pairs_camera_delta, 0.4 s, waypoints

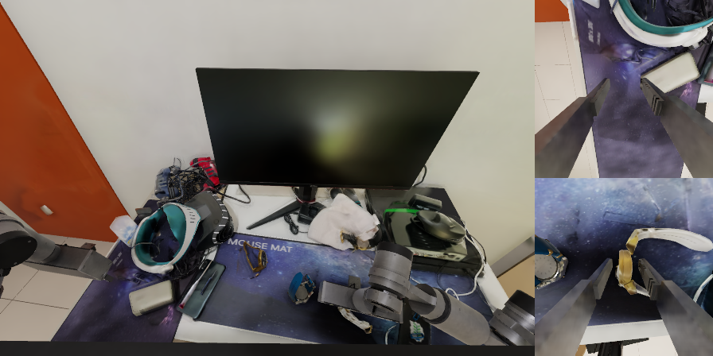R 212 336 634, 10 47 88, 97 17 -20, 34. L -437 261 607, 2 61 79, 99 11 -10, 40. Base. Camera 716, 0 -73 -68

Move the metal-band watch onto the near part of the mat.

R: position x=-5 y=-29 z=-44 rotation rx=+0.0 ry=-0.4 rz=-0.2 grip=+46 | L: grip=+1 | base forward=+0 left=+0 turn_left=+0.0
